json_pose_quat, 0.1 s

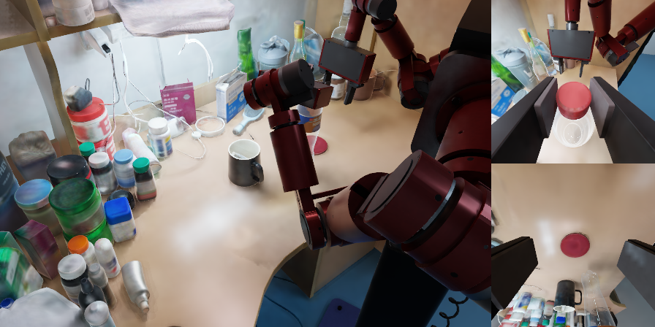R 367 -283 148, 4 18 -98, -95 30 2, 77. L 368 -75 283, -5 -92 -38, -100 5 1, 31. Camera 57 750 798, 39 -64 -66, -85 -52 0
{"right": {"position": [0.367, -0.283, 0.148], "rotation": [0.069, -0.589, 0.803, 0.062], "gripper": 0.077}, "left": {"position": [0.368, -0.075, 0.283], "rotation": [0.404, 0.576, -0.600, 0.382], "gripper": 0.031}}

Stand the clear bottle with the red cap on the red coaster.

{"right": {"position": [0.367, -0.283, 0.149]}, "left": {"position": [0.378, -0.133, 0.282], "rotation": [0.392, 0.586, -0.593, 0.388], "gripper": 0.028}}
